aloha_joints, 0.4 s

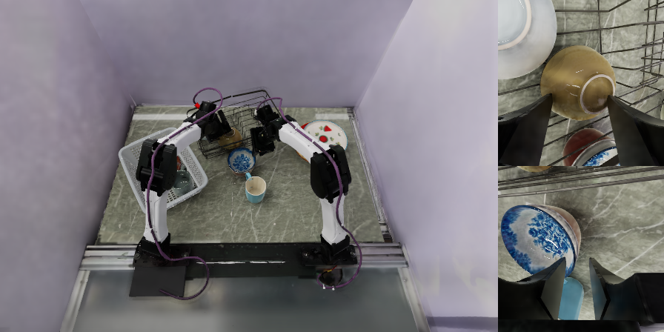R joints 28 120 99 -44 -10 18, 400 -48 103, 30 35 -89, 27 -92 -27, 32. L joints -19 124 95 -19 2 -42, 514 99 86, 62 -26 -74, 22 -85 48, 70. Camera -178 3 969, 51 -2 -86, -1 -100 1
[-0.325, 2.164, 1.653, -0.334, 0.041, -0.738, 0.77, 0.486, 2.086, 1.728, -0.761, -0.175, 0.306, 0.34]

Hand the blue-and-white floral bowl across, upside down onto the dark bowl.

[-0.326, 2.143, 1.692, -0.392, 0.027, -0.748, 0.76, 0.500, 2.091, 1.672, -0.688, -0.180, 0.318, 0.24]
